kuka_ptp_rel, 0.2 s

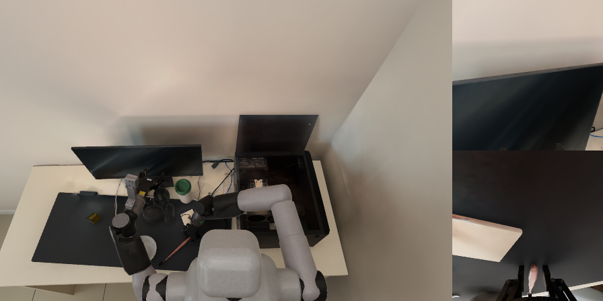R joints 85 -6 -122 -75 -131 -12 -43, 254 185 15, -33 37 -87, -74 -67 0, 25. L joints 6 13 -30 -126 -6 46 -42, 472 319 269, 94 -25 -24, -26 -97 0, 70. Camera -82 39 1333, 53 -3 -85, -3 -100 2

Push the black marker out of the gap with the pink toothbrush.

R: PTP_REL {A1 -0.45, A2 0.22, A3 0.51, A4 0.09, A5 -0.56, A6 -0.27, A7 -0.28}
R: GRIP(24.2)
